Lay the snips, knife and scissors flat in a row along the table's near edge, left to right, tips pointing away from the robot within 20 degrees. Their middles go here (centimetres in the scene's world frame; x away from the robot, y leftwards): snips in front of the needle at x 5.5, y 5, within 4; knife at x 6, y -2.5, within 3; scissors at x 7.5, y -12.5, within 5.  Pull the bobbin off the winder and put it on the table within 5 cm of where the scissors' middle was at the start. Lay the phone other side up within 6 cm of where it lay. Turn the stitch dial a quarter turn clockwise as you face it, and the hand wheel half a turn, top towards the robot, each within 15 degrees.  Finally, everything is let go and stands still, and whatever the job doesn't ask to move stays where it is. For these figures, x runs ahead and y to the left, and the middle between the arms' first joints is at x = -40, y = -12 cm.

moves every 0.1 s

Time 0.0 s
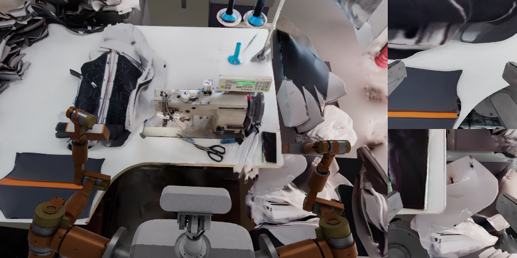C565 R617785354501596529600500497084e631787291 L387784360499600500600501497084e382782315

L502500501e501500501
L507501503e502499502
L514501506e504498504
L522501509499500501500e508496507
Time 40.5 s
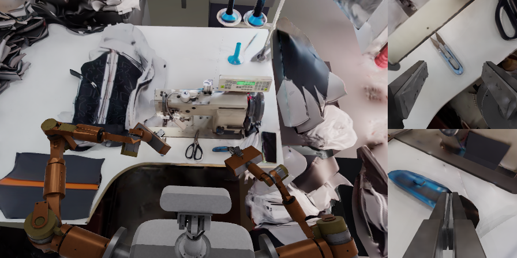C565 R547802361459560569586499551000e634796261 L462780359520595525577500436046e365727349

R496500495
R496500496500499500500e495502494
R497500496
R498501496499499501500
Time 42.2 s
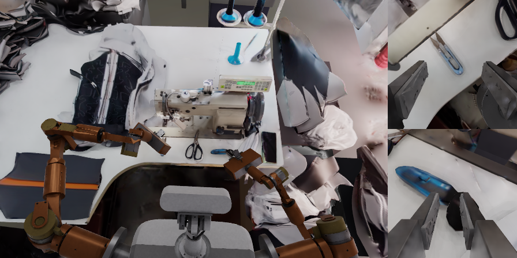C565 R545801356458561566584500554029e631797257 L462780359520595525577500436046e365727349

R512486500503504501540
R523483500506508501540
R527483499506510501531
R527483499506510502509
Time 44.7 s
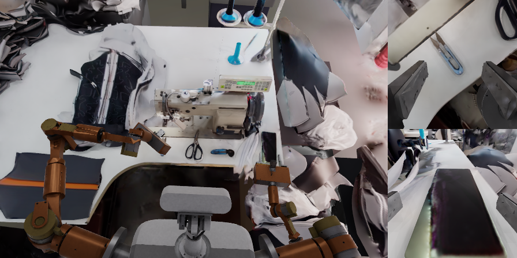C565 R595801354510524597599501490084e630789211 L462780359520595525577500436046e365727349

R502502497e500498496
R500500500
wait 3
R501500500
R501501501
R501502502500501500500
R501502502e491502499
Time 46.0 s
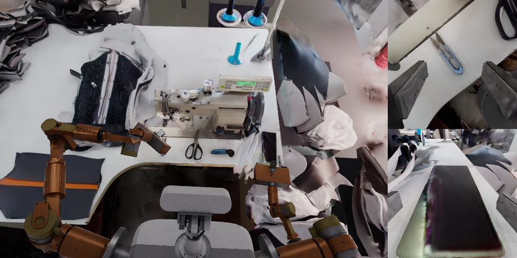C565 R596802354511524596599501488084e627789209 L462780359520595525577500436046e365727349

R501501502500501500500
hold
R500501501
R501501502500501500500
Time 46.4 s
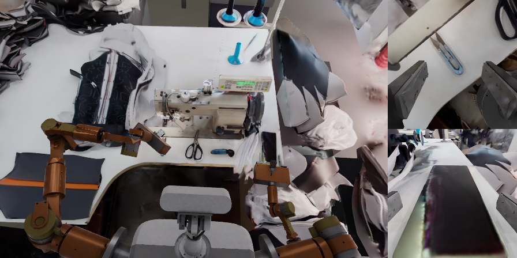C565 R596802355512524596599500488084e626790210 L462780359520595525577500436046e365727349

R501501502
R501502501
Re493501498
R500501501e492501497
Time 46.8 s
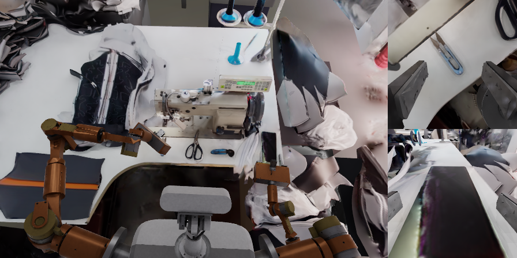C565 R597803356513524596599500486084e624790210 L462780359520595525577500436046e365727349

R500502500
R500503500
R500503500
R501502500
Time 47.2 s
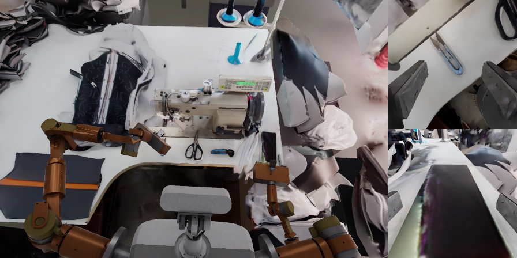C565 R596804356513524596599500487084e623790209 L462780359520595525577500436046e365727349

R500502500
hold
R500502500
R501502500
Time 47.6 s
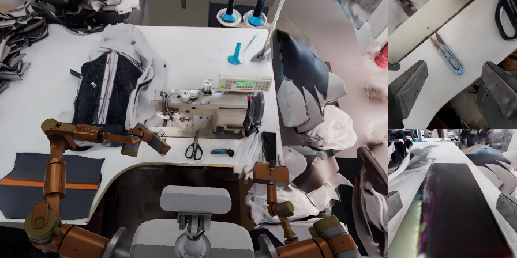C565 R596804356513524596599500487084e623790209 L462780359520595525577500436046e365727349

R501503500
R500503500e493500498
Re493500498
R500502500
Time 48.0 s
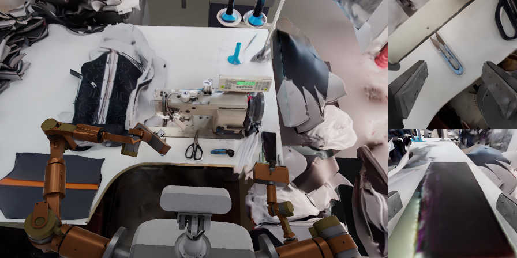C565 R596805356513523596599500487084e621790208 L462780359520595525577500436046e365727349

R500502500
R500502500
R501503500
R501503500
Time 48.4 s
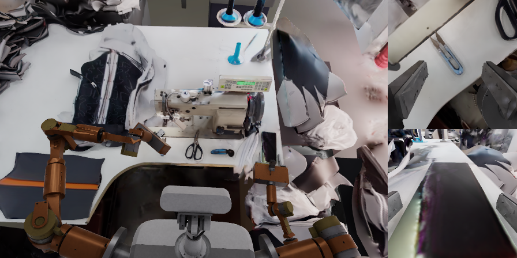C565 R596805356513523597599500487084e621790208 L462780359520595525577500436046e365727349

R500500500
hold
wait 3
R501500500
hold
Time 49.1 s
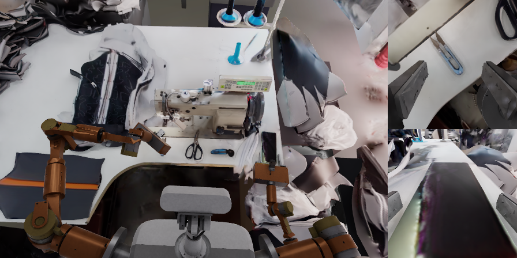C565 R596805356513523597599500487084e620790208 L462780359520595525577500436046e365727349

hold
hold
hold
R500500500500500500476
R500500500500500500476
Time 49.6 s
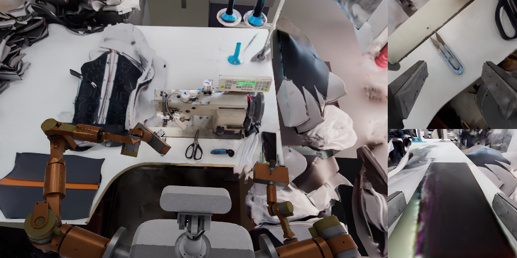C565 R597805357513523596599500487076e621790208 L462780359520595525577500436046e365727349

R500500500500500500485
R500500500500500500485
R500500500500500500485
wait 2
R500494500
R500488500
R511478510495495499490
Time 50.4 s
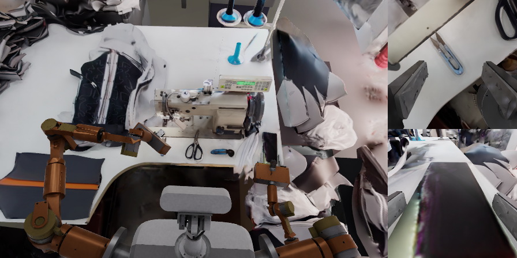C565 R598804356512527596599501487076e626789212 L462780359520595525577500436046e365727349

R523471519490490498490
R528466523490488498490
R527465523490488498490
R527466523489488498490
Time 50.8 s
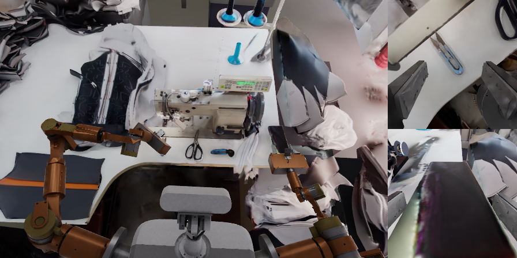C565 R608793363499541591600499502076e660782233 L462780359520595525577500436046e365727349

R528465523489488498490
R528465522489488497490
R528466522489488497490e551433540
R528466522489488498490e540433533
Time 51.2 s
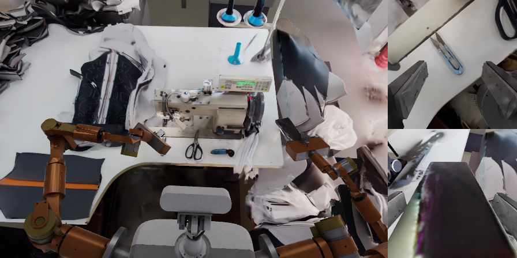C565 R621777373482559579597499523076e689753254 L462780359520595525577500436046e365727349

R528466522489489499490
R516479514495494499490
R505493504
hold
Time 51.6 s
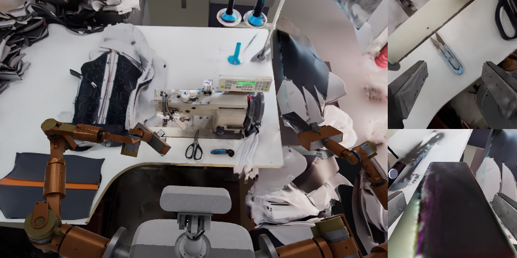C565 R628770378477564573595500530076e697739261 L462780359520595525577500436046e365727349

hold
hold
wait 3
R499500501499501502490e498505501
R496501502497504508490e493515500
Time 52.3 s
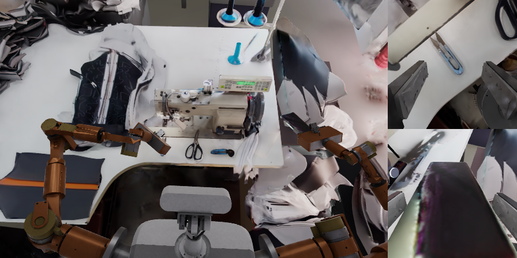C565 R627770378477565573595501530076e697739260 L462780359520595525577500436046e365727349

R493503502495507515490e486529498
R491505502491510522490e477542496
R489508501488512529490e468552495
R487510499486513534490e459558491
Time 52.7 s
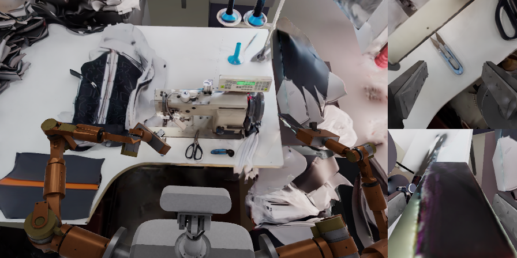C565 R623772379464562569591540511076e684759259 L462780359520595525577500436046e365727349

R487513495483514538490e450560489
R487514490482514541490e441559485
R488516486481513544490e434556482
R487517481481511546490e428550480
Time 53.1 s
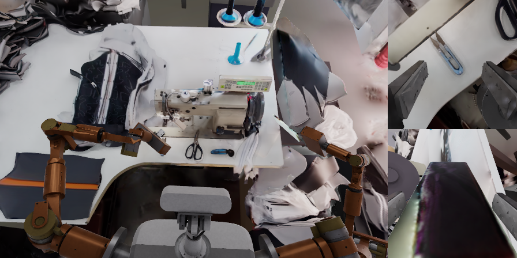C565 R618777376444551565556582484076e663781255 L462780359520595525577500436046e365727349

R488518477481510546490e425542479
R489519474482509545490e424534478
R490519472485507542490e428525478
R491518471487506538490e433517479
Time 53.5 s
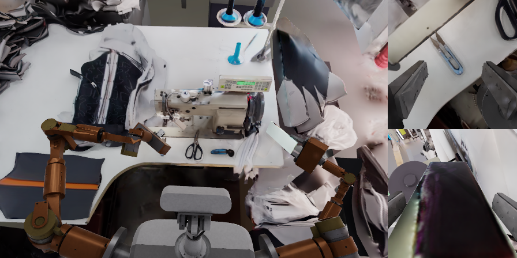C565 R613786364427519565484589457076e629796246 L462780359520595525577500436046e365727349

R493517472489506534490e439511481
R493514475492504528490e451506485
R494510480494503520490e464503489
R495506488496502512490e478501493
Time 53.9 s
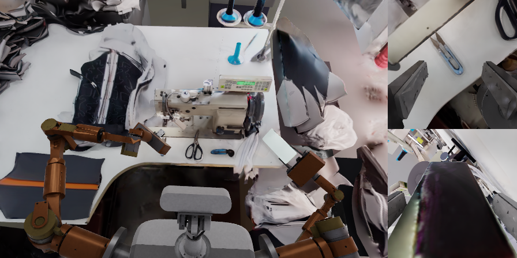C565 R611792354428499569451572450076e610799240 L462780359520595525577500436046e365727349

R498502496499500505490e491500498
hold
hold
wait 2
R499500499483499515490
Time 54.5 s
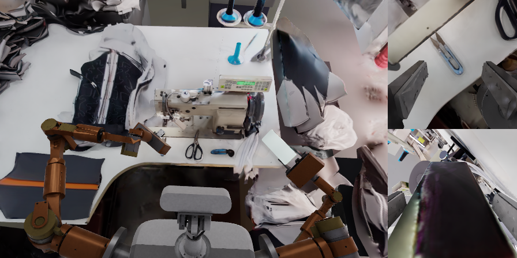C565 R611792354428497569445564446076e608799240 L462780359520595525577500436046e365727349

R499500499466499530490
R500500500463499533490
R500500500464498533490
R499506500481499518490
